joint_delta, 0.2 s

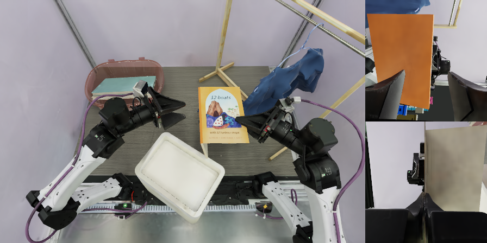R joints 13 33 68 -36 -36 90, 122 -141 446, 65 76 -1, -2 0 -100, 2. L joints -42 52 66 -15 20 -90, 166 36 438, 47 -88 -1, 2 -1 100, 61. Camera -171 22 956, 49 1 -87, -1 -100 -2

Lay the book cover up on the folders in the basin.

R500500500500500500498 L444519502518444499499
